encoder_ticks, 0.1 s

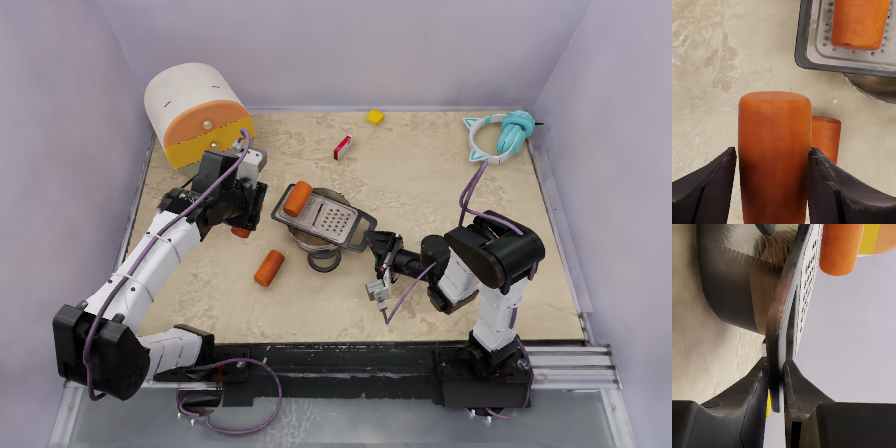R joints 30 110 13 83 -35 -99, 285 -61 79, 40 89 -22, 9 20 98, 9. L joints -18 70 59 -41 0 1, 290 207 178, 57 -20 -80, -33 -94 -1, 44. Camera -161 18 974, 47 0 -88, 0 -100 0
2391,3297,2196,2989,1652,927,9,1843,2847,2719,1585,2050,2058,44

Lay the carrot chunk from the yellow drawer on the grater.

2391,3297,2196,2989,1652,927,0,1719,2964,2837,1572,1973,1962,0
